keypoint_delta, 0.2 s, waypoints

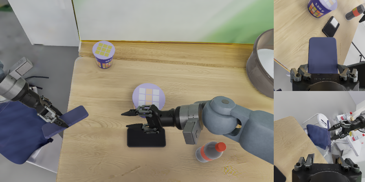R 36 686 220, -83 54 11, -38 -71 59, 46. L -180 756 234, 62 75 -25, 44 -59 -68, 80. Camera 907, 9 90 43, 99 -10 0

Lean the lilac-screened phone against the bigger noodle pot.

R500500500498497502502504497 L538496495497497501512490479
